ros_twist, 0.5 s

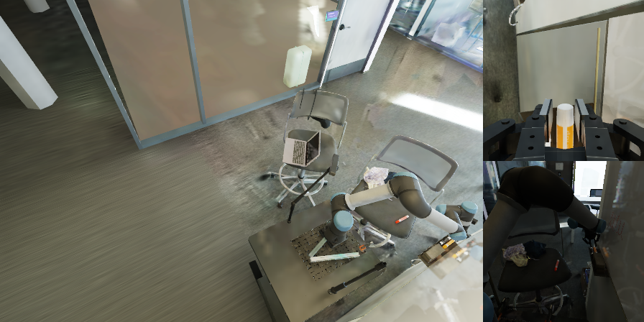R 654 -415 135, 0 -34 -94, 1 -94 34, 21. Camera -904 -302 1730, 29 56 -78, 88 -47 0

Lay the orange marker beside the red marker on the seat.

twist: {linear: {x: 0.002, y: 0.002, z: 0.003}, angular: {x: 0.00, y: 0.00, z: 0.00}}
gripper: {position: 0.000}
